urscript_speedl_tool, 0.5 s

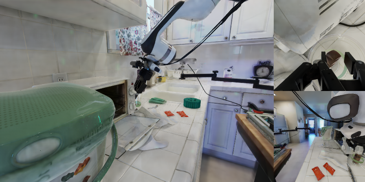R -20 197 730, -50 86 -13, -25 0 97, 39. Camera 287, 0 23 97, 100 2 0

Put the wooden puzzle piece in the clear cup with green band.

speedl(in_tool([0.000, 0.000, 0.000, 0.00, 0.00, 0.00]), a=5)
rq_move(142)
